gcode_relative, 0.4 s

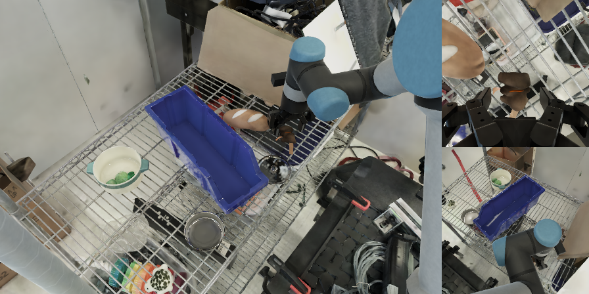R 559 -191 33, 0 0 -100, -55 -83 0, 66. Camera 262 404 825, 40 -42 -81, -72 -69 0

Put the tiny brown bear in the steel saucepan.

G91 G1 X-0.2 Y0.1 Z-8.1 A0.0 B0.0 C0.0 S25.9
